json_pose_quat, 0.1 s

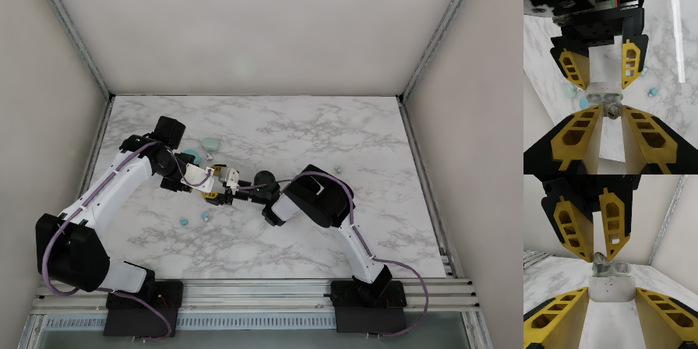R 299 154 116, 20 98 8, 96 -22 20, 58. L 282 183 154, 21 -26 -94, -91 30 -29, 22. Camera -164 1 956, 50 -1 -86, -1 -100 1
{"right": {"position": [0.299, 0.154, 0.116], "rotation": [0.404, -0.481, -0.479, -0.613], "gripper": 0.058}, "left": {"position": [0.282, 0.183, 0.154], "rotation": [0.012, -0.567, 0.805, -0.173], "gripper": 0.022}}

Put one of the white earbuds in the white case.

{"right": {"rotation": [0.404, -0.480, -0.478, -0.614], "gripper": 0.047}, "left": {"position": [0.283, 0.178, 0.142], "rotation": [0.016, -0.565, 0.806, -0.176], "gripper": 0.018}}
